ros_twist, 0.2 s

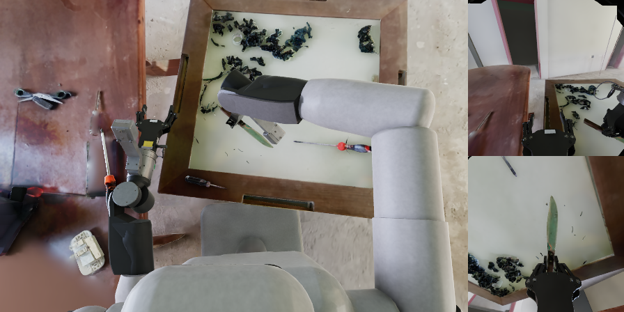R 455 7 58, 10 10 -99, -71 71 0, 18. L 461 225 174, 95 -13 -29, -14 -99 -1, 70. Camera 161 -20 893, 21 5 -98, -6 -100 -7

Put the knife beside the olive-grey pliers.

right_twist: {linear: {x: -0.002, y: -0.138, z: 0.001}, angular: {x: -0.01, y: 0.00, z: -0.91}}
right_gripper: {position: 0.000}
left_twist: {linear: {x: 0.000, y: 0.000, z: 0.000}, angular: {x: 0.00, y: 0.00, z: 0.00}}
left_gripper: {position: 0.070}
